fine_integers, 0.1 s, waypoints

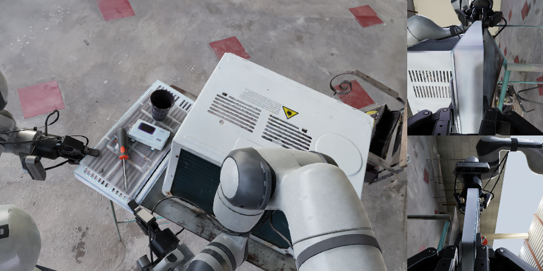R 311 155 28, 52 85 6, -3 -6 100, 21. L 424 318 35, 9 -100 -1, -3 1 -100, 36. Camera -6 2 1007, 53 1 -85, 25 -96 14
31056,15520,2781,5266,18443,19662,2103,42433,31819,3538,-1279,21987,-21731,3588

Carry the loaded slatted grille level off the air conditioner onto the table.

30862,15471,2781,5230,18514,19657,2,42240,31769,3338,-1387,21891,-21629,0
